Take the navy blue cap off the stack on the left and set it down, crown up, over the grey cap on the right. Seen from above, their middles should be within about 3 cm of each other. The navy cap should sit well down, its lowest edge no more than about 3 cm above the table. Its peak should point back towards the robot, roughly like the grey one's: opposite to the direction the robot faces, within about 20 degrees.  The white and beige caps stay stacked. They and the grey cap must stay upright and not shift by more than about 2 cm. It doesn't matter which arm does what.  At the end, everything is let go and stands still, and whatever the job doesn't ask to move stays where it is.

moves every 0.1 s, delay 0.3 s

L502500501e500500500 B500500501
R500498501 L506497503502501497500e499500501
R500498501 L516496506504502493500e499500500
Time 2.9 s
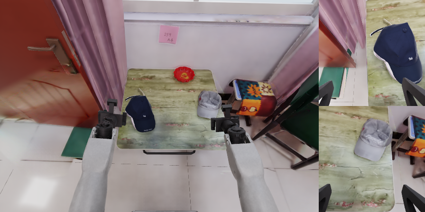C555 R590682359508562578599486501089e582649208 L446678363495561579599513497089e452649211 E500555

R499498501 L524495507506503490500e499500501
L531493509507504487500e499500501
L534491509508504484500e499500501
L537488510509504482500e499500501
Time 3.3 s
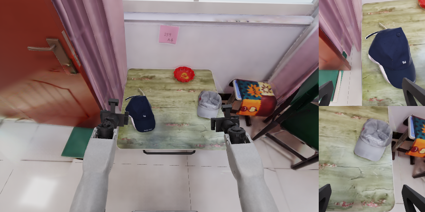C555 R590682359508562578599486501089e582649208 L451677364500558581600506495089e452649211 E500555

L539485510510503480500e499500502
L539483509511502477500e499500502
L536481508511500476500e499500501
L531481506510498475500e499500501
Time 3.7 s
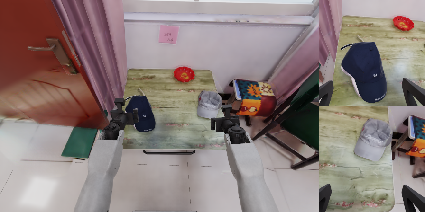C555 R590682359508562578599486501089e582649208 L470673367520543588597478489089e453649211 E500555

L526481505509496474500e499500502
L519483505508494473500e499500502
L513487504506492473500e498500502
L507492502504490473500e498500502
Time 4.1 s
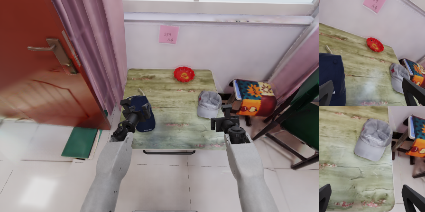C555 R590682359508562578599486501089e582649208 L485666369529519594582445486089e454649211 E500555

L502496501503488474500e498500501
L497503500501487476500e499500502
L494510498498486477500e498500502
L491515497496486478500e498500502
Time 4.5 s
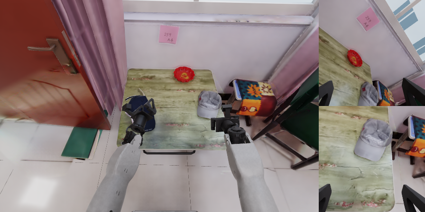C555 R590682359508562578599486501089e582649208 L490662370519503598555417492089e454649211 E500555

L490519495495486480500e498500501
L489523493494486483500e498500501
L490524491493486485500e498500501
L491525490493487487500e498500501
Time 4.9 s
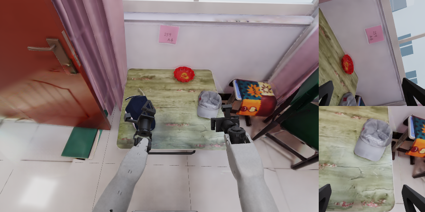C555 R590682359508562578599486501089e582649208 L488669367499506600525403506089e454649211 E500555

L492524491493489489500e498500502
L493521491493491491500e497500502
L494516493495493493500e497500501
L495511495497495496500e498500502
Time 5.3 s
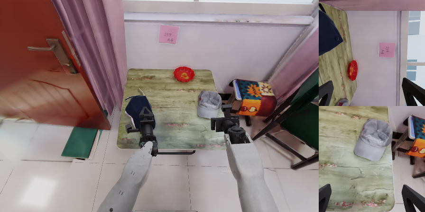C555 R590682359508562578599486501089e582649208 L486681362482519597502402520089e455649211 E500555

L496506498498497498500e498500502
L497500501e498500502
L497497503
L497496503
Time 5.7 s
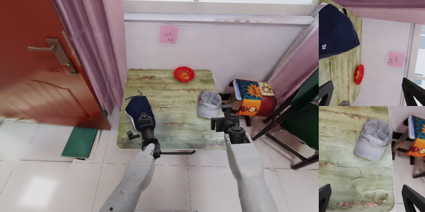C555 R590682359508562578599486501089e582649208 L485687359477527594494404526089e455649211 E500555

L497497503
L497497502
L497497502
L498498501
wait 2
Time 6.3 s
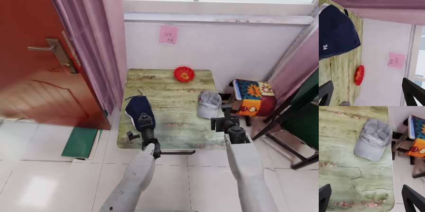C555 R590682359508562578599486501089e582649208 L484687359476527593494404526089e454650211 E500555

hold
R500507500e500507500 L500507500e500507500
R500514500e500514500 L500514500e500514500
R500520500e500520500 L500520500e500520500
R500522500e500522500 L500522500e500522500
R500522500e500522500 L500522500e500522500
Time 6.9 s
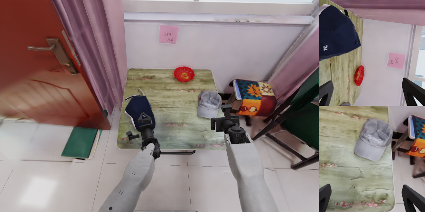C555 R590682359508562578599486501089e582650208 L484687359476527593494404526089e454650211 E500555

R500522500e500522500 L500523500e500522500
R500522500e500522500 L500522500e500522500
R500522500e500522500 L500522500e500522500
R500522500e500522500 L500522500e500522500
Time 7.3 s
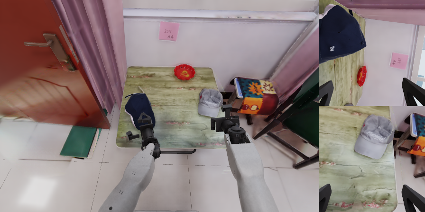C555 R590682359508562578599486501089e582649208 L484687359476527593494404526089e454649211 E500555

R501523500e500522500 L500523500e500522500
R500523500e500523500 L500523500e500523500
R500522500e500523500 L500522500e500523500
R500522500e500522500 L500522500e500522500
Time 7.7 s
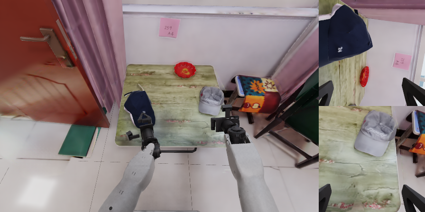C555 R590682359508562578599486501089e582649208 L484687359476527593493404526089e454649211 E500555

R500522500e500522500 L500522500e500522500
R500522500e500522500 L500522500e500522500
R501523500e500522500 L500522500e500522500
R500523500e500522500 L500522500e500522500
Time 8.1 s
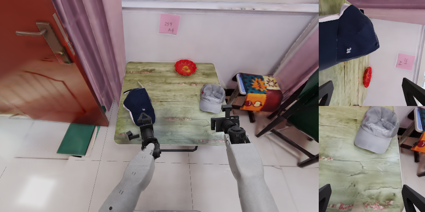C555 R590682359508562578599486501089e582649208 L484687359476527593493404526089e454649211 E500555

R500522500e500523500 L500522500e500522500
R500522500e500523500 L500522500e500523500
R500523500e500523500 L500522500e500523500
R500523500e500522500 L500523500e500522500
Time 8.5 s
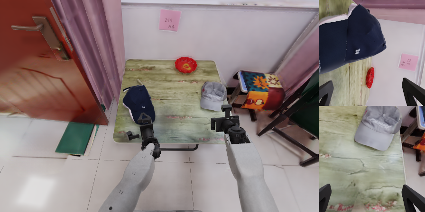C555 R590682359508562578599486501089e582649208 L484687359476527593493404526089e454649211 E500555

R500522500e500522500 L500522500e500522500
R500522500e500522500 L500522500e500522500
R500523500e500522500 L500522500e500522500
R500523500e500522500 L500523500e500522500
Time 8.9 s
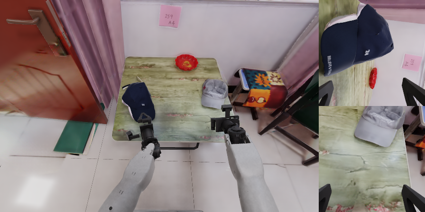C555 R590682359508562578599486501089e582649208 L484687359476527593493404526089e454649211 E500555

R500522500e500522500 L500523500e500522500
R500522500e500523500 L500522500e500523500
R500516500e500517500 L500515500e500517500
R500511500e500511500 L500510500e500511500
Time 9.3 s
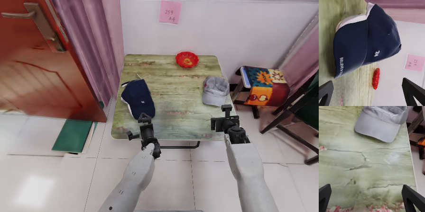C555 R590682359508562578599486501089e582649208 L484687359476527593493404526089e454649211 E500555

R500506500e500506500 L500506500e500506500
R500504500e500505500 L500504500e500505500
R500505500e500506500 L500505500e500506500
R500505500e500507500 L500505500e500507500
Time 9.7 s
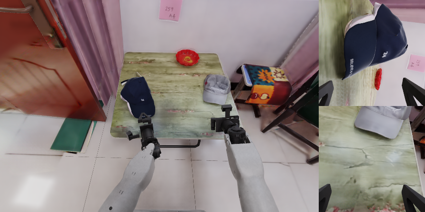C555 R590683359508562578599486501089e582650208 L484687359476526593494404526089e454650211 E500555

R500505500e500507500 L500505500e500507500
R500504500e500505500 L500504500e500505500
R500504500e500505500 L500504500e500505500
R500504500e500506500 L501504500e500506500
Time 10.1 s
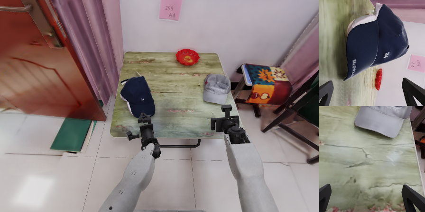C555 R590683359508562578599486501089e582649208 L484687359476527593494404526089e454649211 E500555

R500505500e500507500 L501504500e500507500
R500506500e500507500 L500505500e500507500
R500504500e500505500 L500504500e500505500
R500504500e500505500 L500504500e500505500
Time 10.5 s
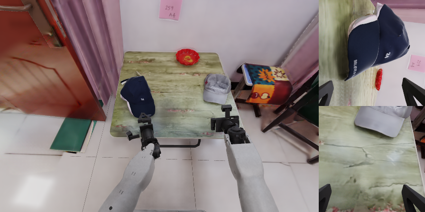C555 R590683359508562578599486501089e582649208 L484687359476527593494404526089e454649211 E500555

R500504500e500506500 L500504500e500506500
R500505500e500507500 L501504500e500507500
R500506500e500507500 L501505500e500507500
R500504500e500505500 L500504500e500505500
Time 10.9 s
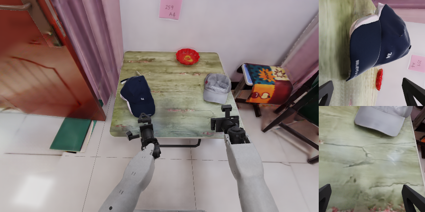C555 R590683359508562578599486501089e582649208 L484687359476526593494404526089e454649211 E500555

R500503500e500505500 L500503500e500505500
R500502499e500504500 Le500504500
R500502500e500504500 Le500504500
Re500504500 Le500504500
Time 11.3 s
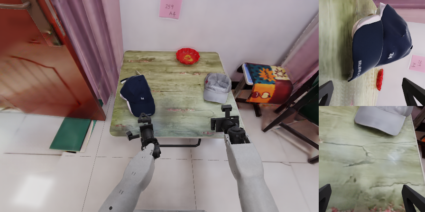C555 R590683359508562578599486501089e582649208 L484688359476527593494404526089e454649212 E500555

Re500504500 Le500504500
R500502500
R500502499
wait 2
L500506504500501500477
L500511508500501500477
L499514511499501500469
L501513513500501500482e514502509
L500510515500501500476e515502510
L500510515500501499486
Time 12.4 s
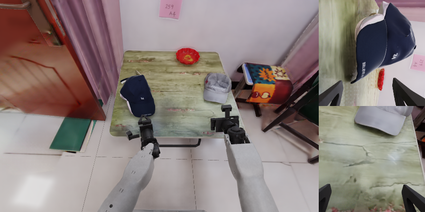C555 R590683359508562578599486501089e582649208 L484692361477527594494404527056e455649214 E500555

L501506514500501499492
L498503514
L498498513
L498496512
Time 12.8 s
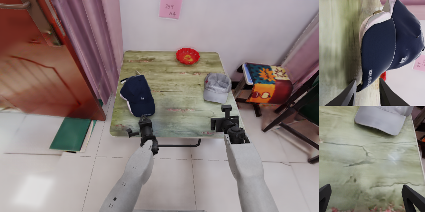C555 R590683359508562578599486501089e582649208 L483695367479527594494404526030e459649218 E500555

L499493508502500501500
L500491505504500501500
L499488504507500501500
L499486505509500502500
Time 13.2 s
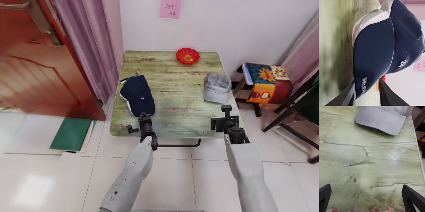C555 R590683359508562578599486501089e582649208 L482693371478526594494403526030e459649221 E500555

L499485506510500503491
L500485507511500503491
L500485509512500503488
L500487509513500503493
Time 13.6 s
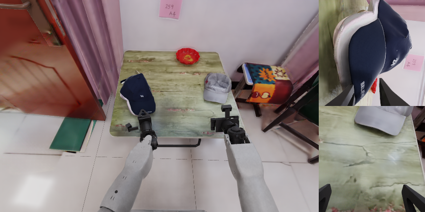C555 R590683359508562578599486501089e582649208 L482688373478516596496401515028e460649222 E500555

L500490508513501503490
L500493507512501503494
L499496506508500502492
L500498505505500501495
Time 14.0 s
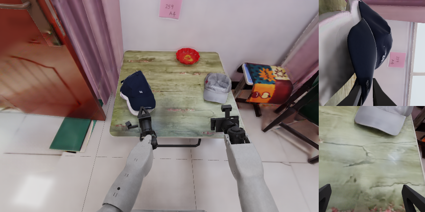C555 R590683359508562578599486501089e582649208 L481682376478497597501400497011e463649225 E500555

L501499503
hold
hold
hold
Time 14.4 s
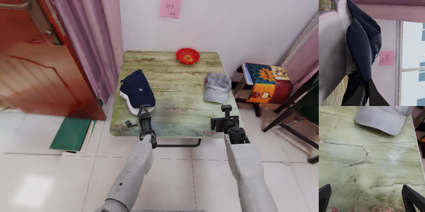C555 R590683359508562578599486501089e582649208 L481680378478485597504401486004e465648228 E500555

L500489501503499501497
L499476502507499501497
L500462500510499502497
L501451498512500503497
L503449495510501503497
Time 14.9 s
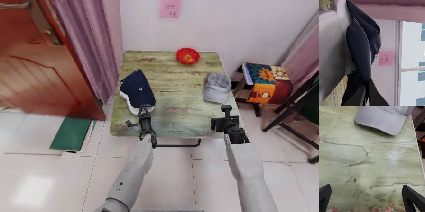C555 R590683359508562578599486501089e582649208 L481678378478483596504401483004e465648228 E500555

L500453493507500502497
L498474494503500502497
L501492496
L502501497
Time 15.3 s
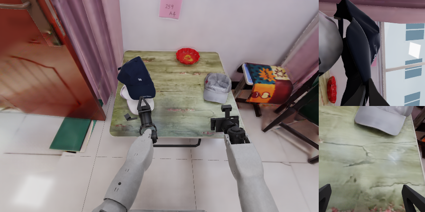C555 R590683359508562578599486501089e582649208 L481657379478470593506405471004e463648227 E500555

L501502498
L501502498
hold
hold
